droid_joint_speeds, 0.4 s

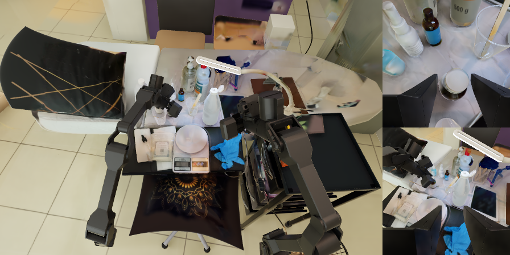R joints 25 81 100 -53 -4 -3, 348 -127 379, 71 41 -57, 50 -86 1, 26. L joints -11 146 133 -40 15 19, 610 135 84, 51 -37 -77, -58 -81 0, 40. Camera -129 0 987, 56 2 -83, 8 -100 3

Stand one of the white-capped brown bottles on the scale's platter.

[0.00, 0.00, 0.00, 0.00, 0.00, 0.00, 0.68, 0.00, 0.00, -0.01, 0.00, -0.01, 0.00, 0.79]
